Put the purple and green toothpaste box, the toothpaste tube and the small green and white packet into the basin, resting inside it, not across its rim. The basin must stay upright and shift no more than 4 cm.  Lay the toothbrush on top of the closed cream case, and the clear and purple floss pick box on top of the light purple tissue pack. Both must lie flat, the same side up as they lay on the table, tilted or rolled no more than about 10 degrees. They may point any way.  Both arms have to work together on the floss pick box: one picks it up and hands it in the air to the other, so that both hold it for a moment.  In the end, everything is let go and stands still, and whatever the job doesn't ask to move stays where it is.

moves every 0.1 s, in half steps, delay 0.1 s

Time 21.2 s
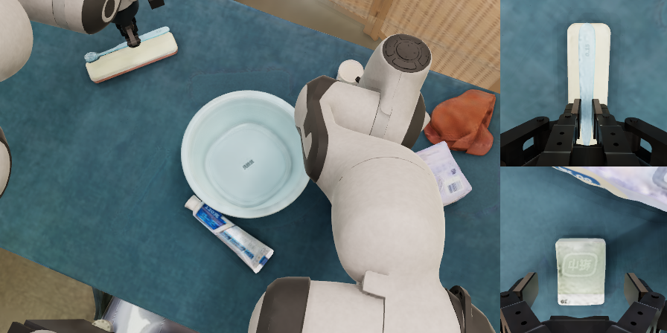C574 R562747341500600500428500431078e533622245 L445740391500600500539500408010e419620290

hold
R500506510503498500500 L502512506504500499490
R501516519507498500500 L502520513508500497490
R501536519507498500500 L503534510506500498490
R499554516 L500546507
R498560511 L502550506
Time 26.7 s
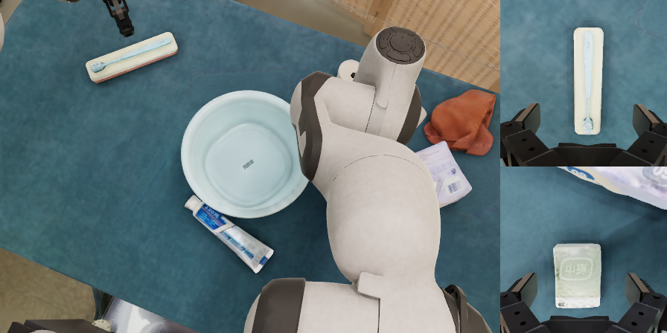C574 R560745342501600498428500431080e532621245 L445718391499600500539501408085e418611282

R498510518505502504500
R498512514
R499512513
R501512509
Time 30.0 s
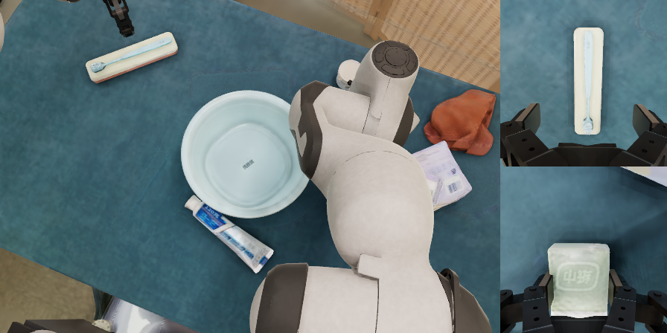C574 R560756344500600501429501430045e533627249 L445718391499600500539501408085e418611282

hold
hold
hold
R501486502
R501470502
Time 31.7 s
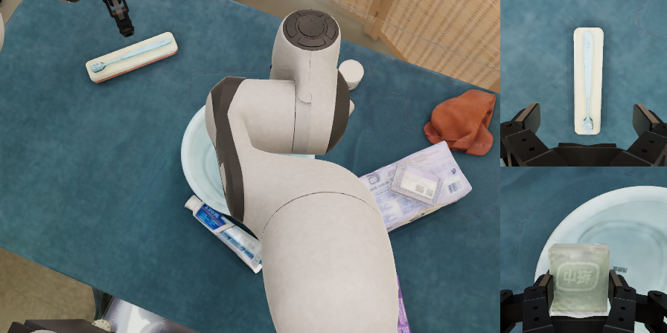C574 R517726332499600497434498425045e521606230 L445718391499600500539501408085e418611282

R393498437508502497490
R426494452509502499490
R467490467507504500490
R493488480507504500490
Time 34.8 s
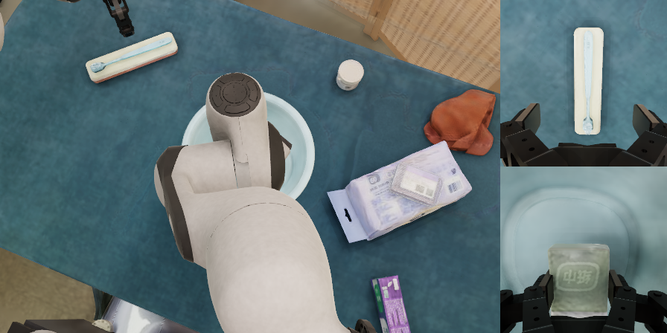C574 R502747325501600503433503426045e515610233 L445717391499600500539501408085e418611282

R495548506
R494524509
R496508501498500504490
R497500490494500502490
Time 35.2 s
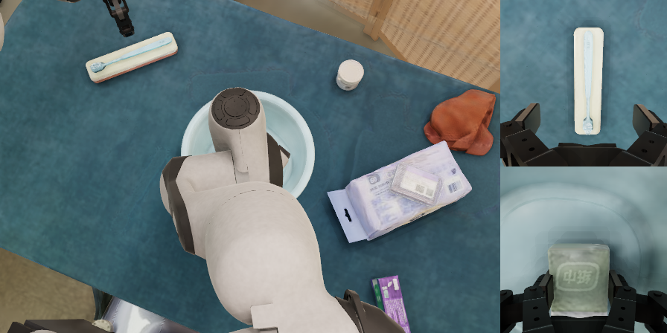C574 R502754325502600503433503425045e514614238 L445717391499600500539501408085e418611282

R496498488494500502519
R496498488495500504519
R497496490495500504519
R497496490495500504511
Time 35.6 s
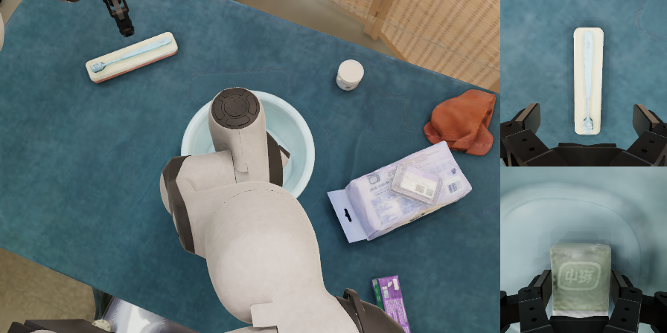C574 R502754325502600502433503425062e514614238 L445717391499600500539501408085e418611282

R497480490495500504500
R497464490495500504500
R496418491
R497376492498498504500
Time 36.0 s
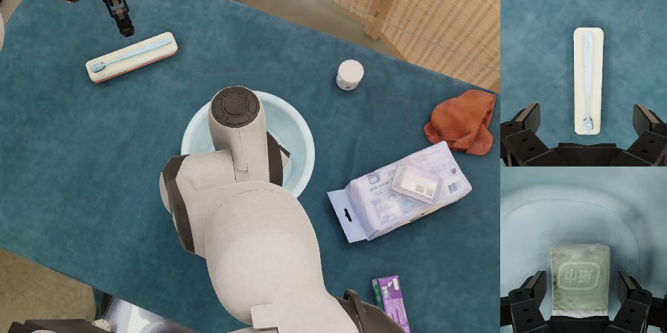C574 R502752325502600501433502425064e514612236 L445717391499600500539501408085e418611282

R501346467500496507500
R507332441501496509500
R518354386501494509506
R528382337503494510506
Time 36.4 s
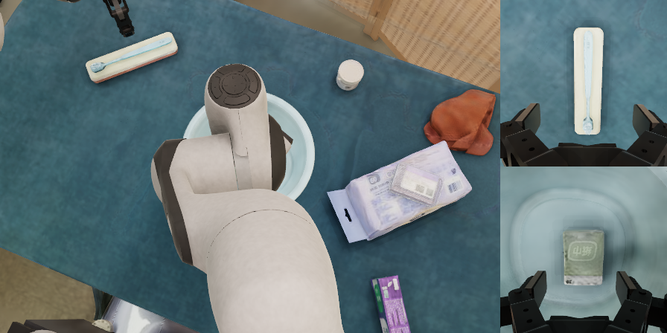C574 R502731324500600503433503425066e517603223 L445717391499600500539501408085e418611282

R535410302501492512500
R536426284501492512500
R533450296504492512500
R530470313505492511500
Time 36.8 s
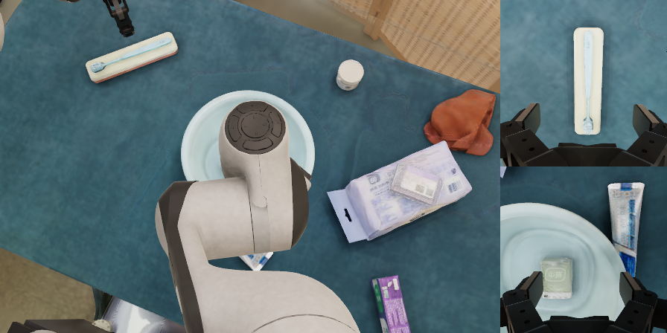C574 R507720300497600503435501424070e521594202 L445717391499600500539501408085e418611282

R521528359507494510500
R516578399509494509500
R511624440507496507500
R509650464504496505500
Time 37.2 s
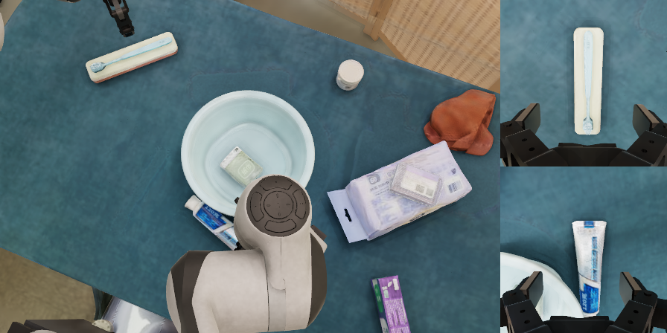C574 R509726283493600506436501423070e523591191 L445717391499600500539501408085e418611282

R505630484
R502606496
R500564503
R496532505
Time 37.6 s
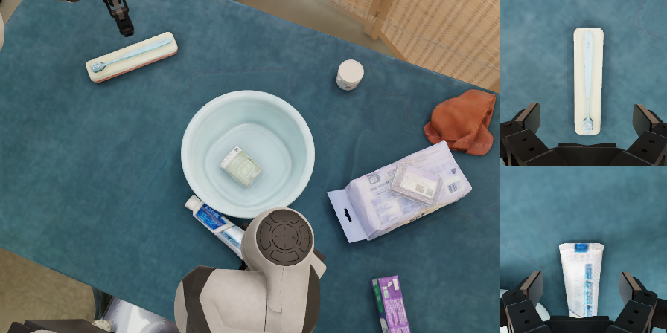C574 R511743280493600505436500423070e521593202 L445717391499600500539501408085e418611282

R496510508504496502500
R495500506504496502500
R495498504504496502500
R494500502
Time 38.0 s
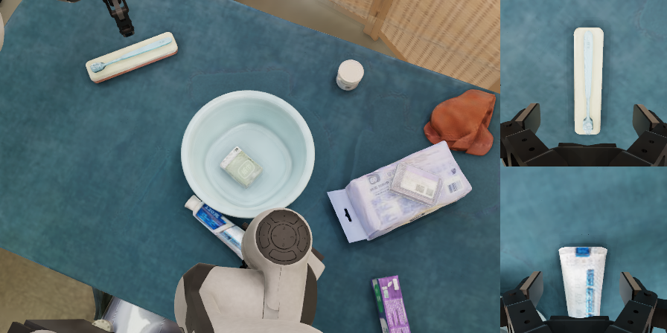C574 R510744281493600506436500423070e520594206 L445717391499600500539501408085e418611282

hold
hold
hold
R503502498
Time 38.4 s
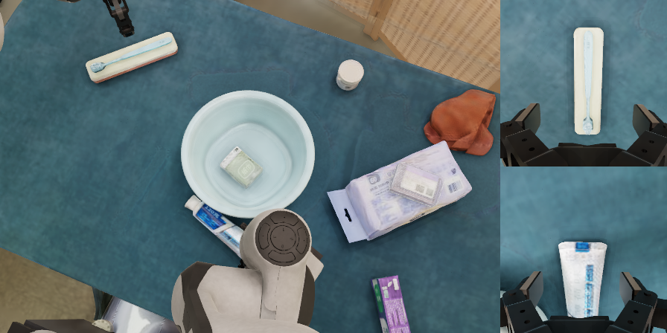C574 R509744281492599507437500422070e520594206 L445717391499600500539501408085e418611282

R505502496
R505502496
R503502498
R503500498
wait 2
R501510509503500500500
R500522517507498503500
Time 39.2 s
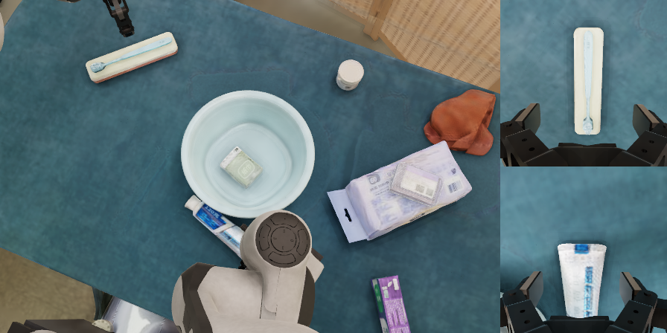C574 R510744281492599507437501422070e520595207 L445717391499600500539501408085e418611282

R499548516506498501500
R500570510
R499570508
R497562510
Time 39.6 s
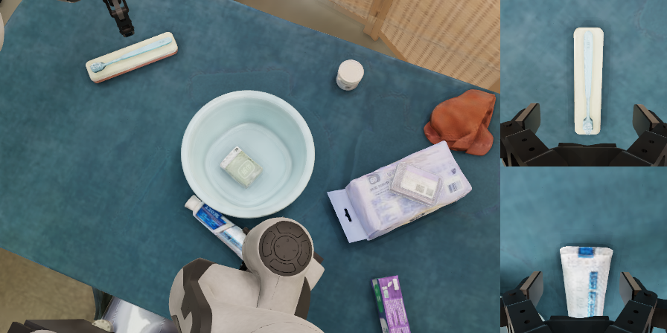C574 R510751281492599510438503422070e519597213 L445717391499600500539501408085e418611282

R497540507496498501500
R498522501493498500500
R497508502494500502500
R496500505
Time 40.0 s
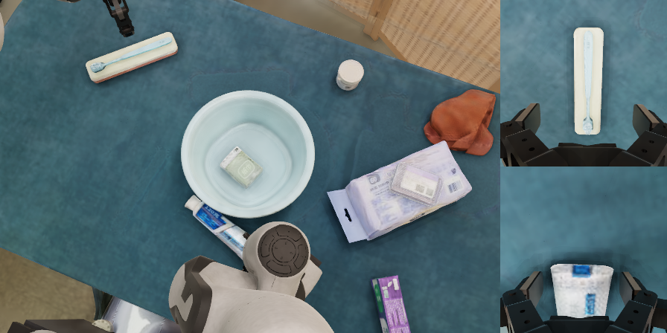C574 R511756280492599508438502422070e518600219 L445717391499600500539501408085e418611282

R496498508496500501460
R496498508496500501460
R495498506496498501460
R494498505496498501460
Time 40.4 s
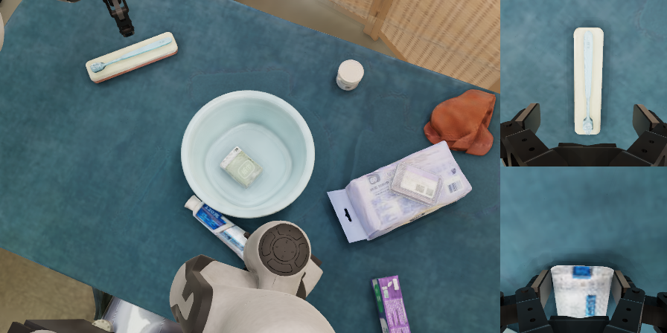C574 R511756281492599508438501422047e518600219 L445717391499600500539501408085e418611282

R492500503498500501460
R494500502500500500460
R496500501500502500460
hold
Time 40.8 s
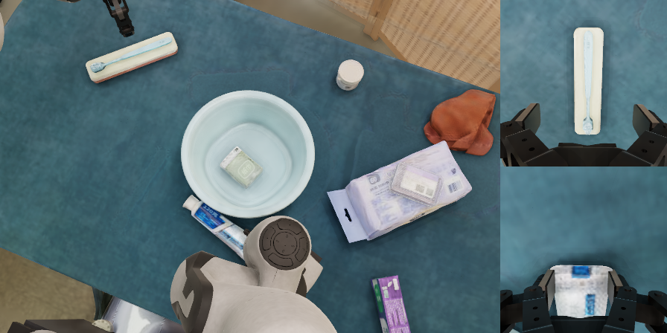C574 R510756281492599507439500421046e518600219 L445717391499600500539501408085e418611282

hold
hold
hold
R500500493500492500490
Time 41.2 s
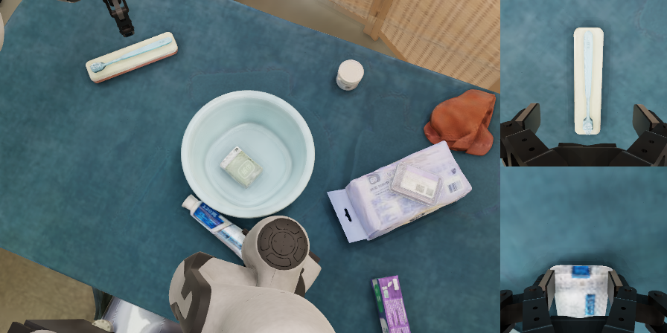C574 R510756281492599506438500421046e518600219 L445717391499600500539501408085e418611282

R498500487500486500490
R495498469500468500490
R492498451500452500490
R492496437500442500490
R495494425500436500490
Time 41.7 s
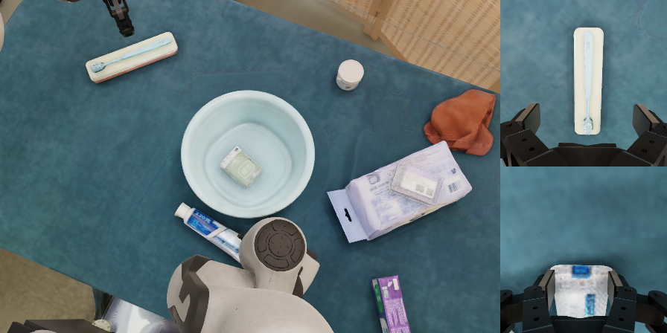C574 R508756279491599506452501412046e518600218 L445717391499600500539501408085e418611282

R501494426500446500490
R504494430499456498490
R510494446499470498490
R513494461500482500490
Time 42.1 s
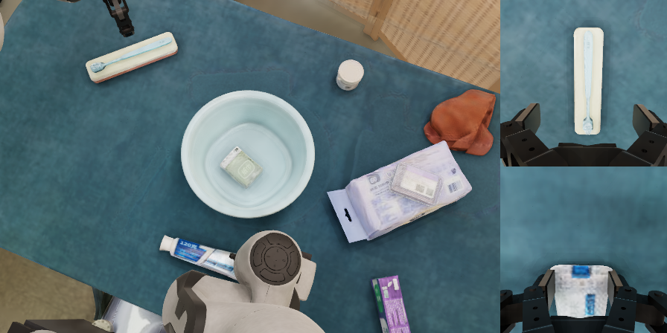C574 R506756272490599503472500404046e519598216 L445717391499600500539501408085e418611282

R513494471500488500524
R514494478500492500524
R515494479500494500524
R514492482500494500516
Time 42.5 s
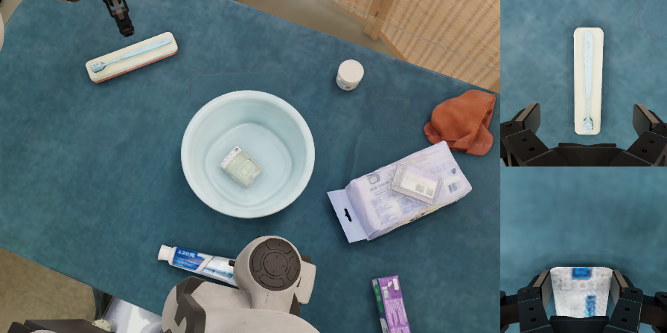C574 R506756270490599502475500403063e519598215 L445717391499600500539501408085e418611282

R506474488501494502505
R495458496
R459436508500498497500
R426418517500500493500
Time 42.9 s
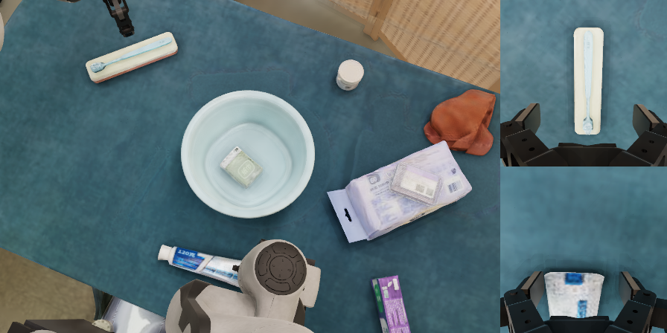C574 R507753269490599502478499402068e519596210 L445717391499600500539501408085e418611282

R387428525499502486500
R360444532500502483500
R376466530498504484500
R401484527497506490500
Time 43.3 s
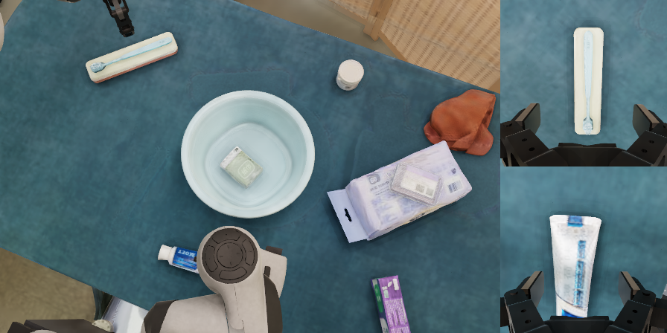C574 R490743272497600501480501402068e517593202 L445717391499600500539501408085e418611282

R442498522498506494500
R470508517498506497500
R485514513498504497500
R487514509
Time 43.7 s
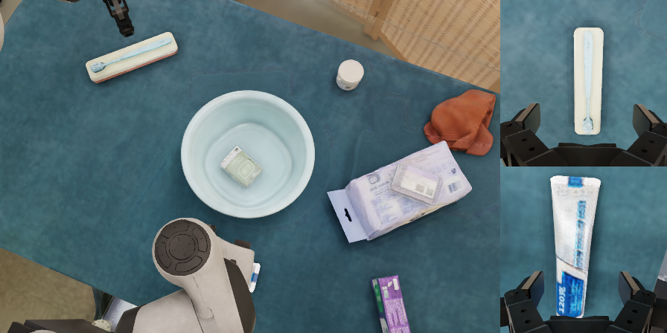C574 R485741273499600501479501402068e516594202 L445717391499600500539501408085e418611282

R487512512
R487510512
R488510511
R490508507
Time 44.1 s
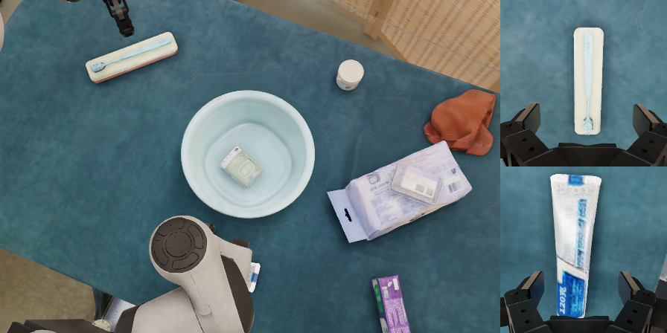C574 R484742274500600501478500402068e516594204 L445717391499600500539501408085e418611282

R495506504
hold
hold
R502496499
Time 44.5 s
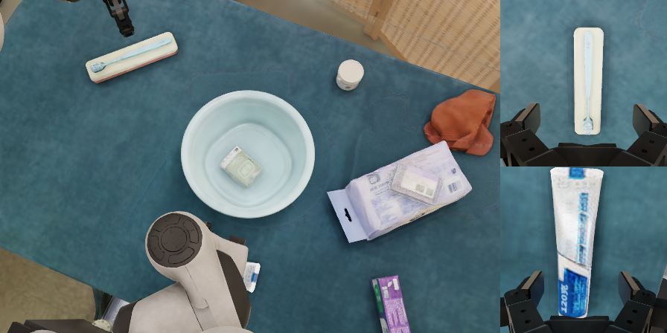C574 R483743275500600500478500403068e515595206 L445717391499600500539501408085e418611282

R502496499
R500496497
R500496497
R502496499
R502496499
R502496499
R502496499
R494504509500502500500
R486510518500504500500
R480540527504504502500
R477570534505504504500
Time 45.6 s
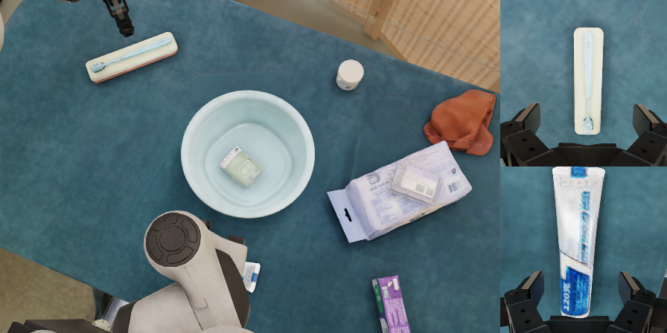C574 R482743276501600501477501403068e515596208 L445717391499600500539501408085e418611282

R481582528505502504500
R484584519
R490564507497502502500
R493542497494502502500
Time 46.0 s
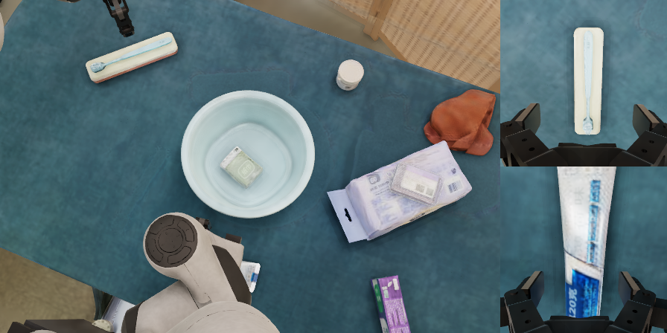C574 R482752278501600502476502403068e513598215 L445717391499600500539501408085e418611282

R493524500497502502460
R494514505500502503460
R494510505500502503460
R494510505500502503460
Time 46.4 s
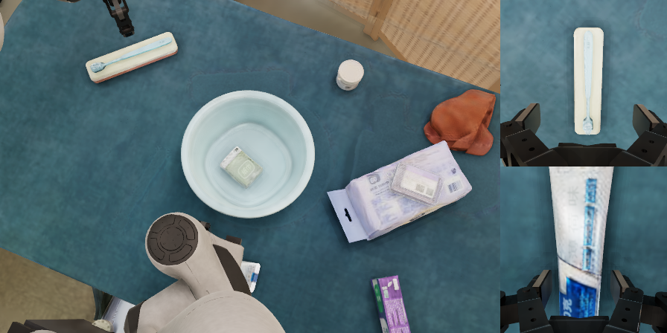C574 R482754277501600500476501403044e513600218 L445717391499600500539501408085e418611282

R494510505500502503460
R494510505500502503465
R494510505500502503470
R494510505500502503470
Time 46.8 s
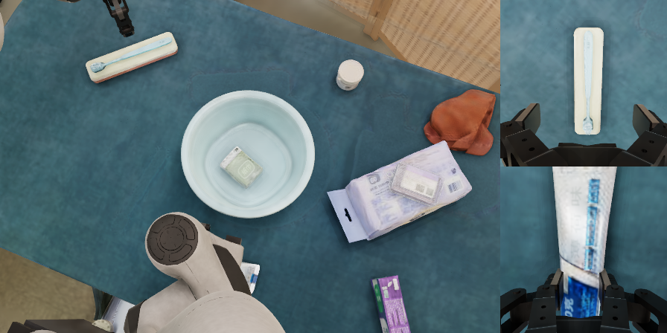C574 R482754277501600501476501403030e513600218 L445717391499600500539501408085e418611282

R494510505500502503470
R494510505
R494510505
R494510505
R494510505
R494494505
R494478505500500503490
R495432504499488506490
R496388501500476510490
R502340506501452514490
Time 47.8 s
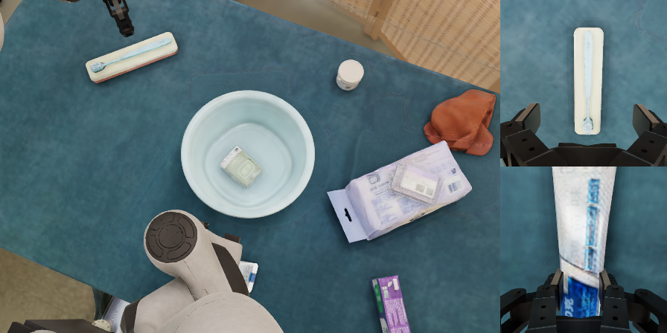C574 R480749278499600500478499402030e514598212 L445717391499600500539501408085e418611282

R510310507504436519490
R529322536504424522490
R543346563503420525490
R559394603499418526490
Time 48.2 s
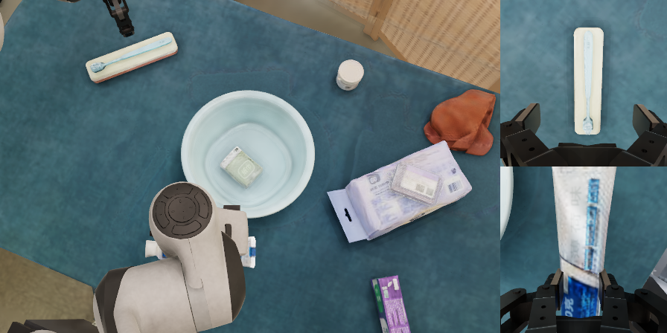C574 R482724283490599499511500401030e517593198 L445717391499600500539501408085e418611282

R570434637493420525490
R573464659489420525490
R568484676484420526490
R557508671483424525490
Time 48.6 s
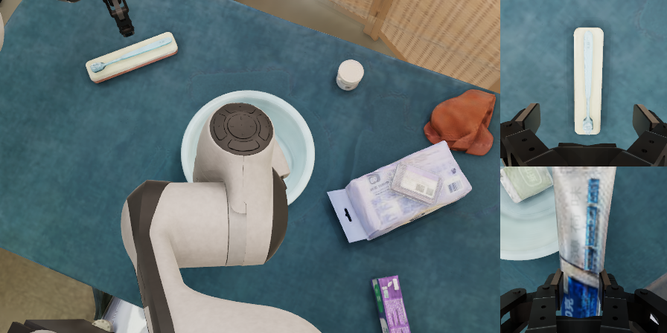C574 R494713302483598491548500412030e521595204 L445717391499600500539501408085e418611282

R548524662482428523490
R530542619486444518490
R515552583489460513490
R503538545494474509490
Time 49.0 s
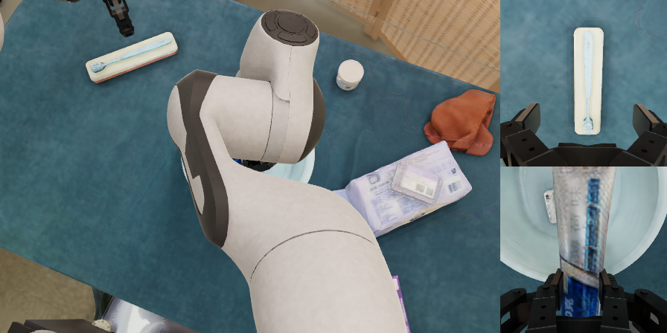C574 R501717320479595479569499428030e523603224 L445717391499600500539501408085e418611282

R496518522496482505490
R498500511498486504490
R497488507501490504490
R496488505501490504490
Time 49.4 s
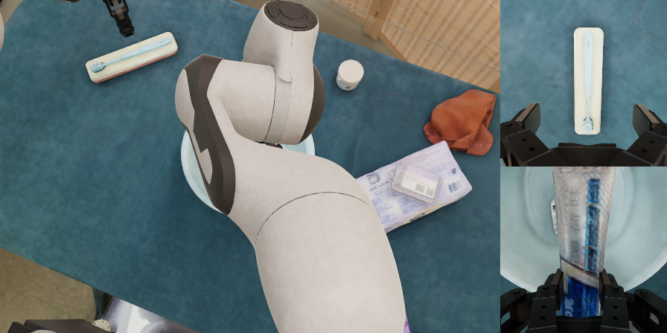C574 R501720323479595476572499431030e524607230 L445717391499600500539501408085e418611282

R497490502501490504490
R497494500500492503490
hold
hold
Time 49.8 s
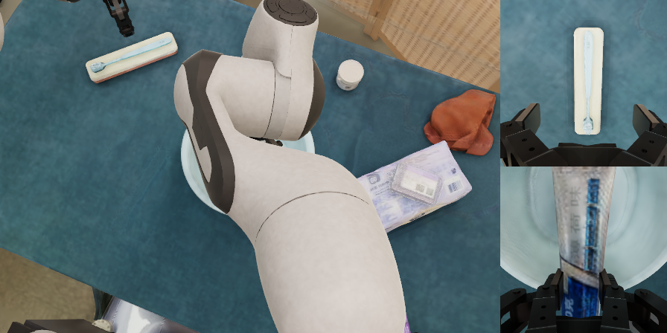C574 R501719323479595476575500433030e524607230 L445717391499600500539501408085e418611282

hold
hold
hold
hold
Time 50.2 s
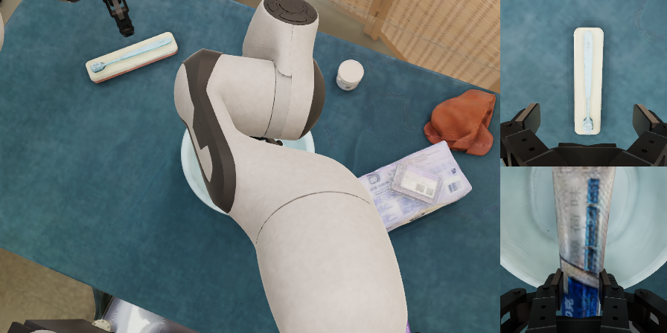C574 R501719323478594475575500434030e524607231 L445717391499600500539501408085e418611282

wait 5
R500514510503502500490
R498528518508502501490
R500564520508502501490
R500596517507502503490
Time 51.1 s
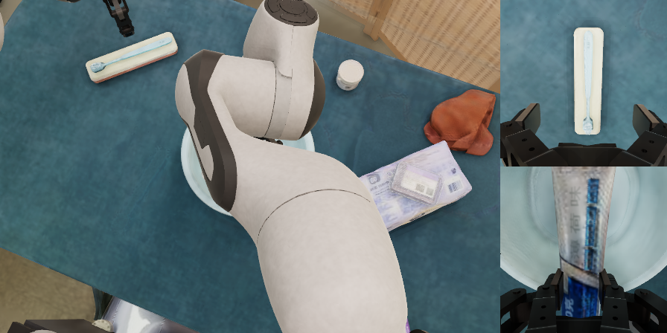C574 R501722324478595477575501434030e524609233 L445717391499600500539501408085e418611282

R500620510
R498632504
R498608501
R498580501
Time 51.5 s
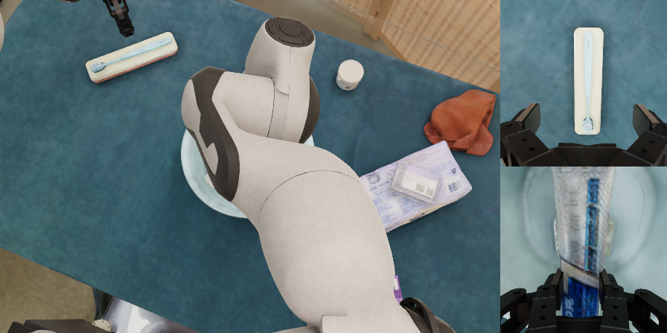C574 R501739325478595476575501434030e525614238 L445717391499600500539501408085e418611282

R498546504
R499524506
R500508497502500499490
R502504489499500498490
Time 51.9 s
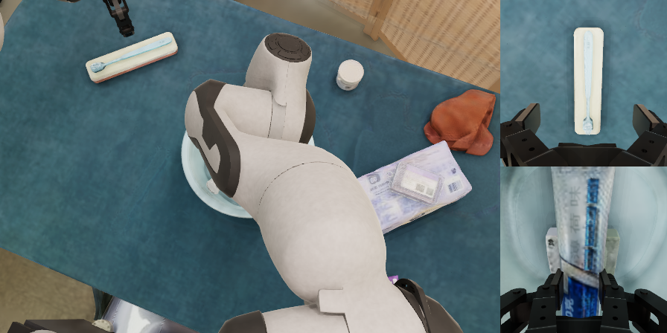C574 R501745325477594476575501434030e525617242 L445717391499600500539501408085e418611282

R502502489499500498524
R500502490499500498524
R500502490499500498524
R501502492499500498515
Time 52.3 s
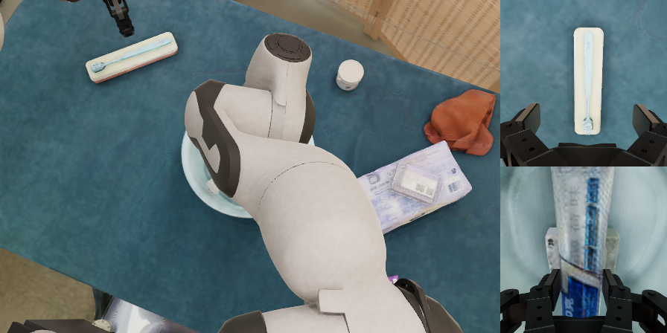C574 R501745325478594476575501434048e525617242 L445717391499600500539501408085e418611282

R505488494499500498506
R509474499
R514432505500496497500
R517394510502492496500
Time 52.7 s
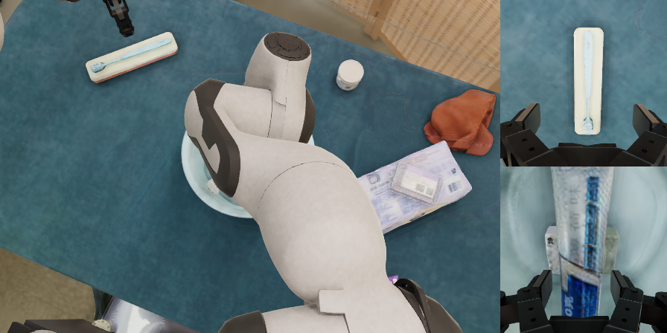C574 R501743325478594475575500434054e525616240 L445717391499600500539501408085e418611282

R530378491506482495500
R542380470510474493500
R571414424513464491500
R597450385513460491500
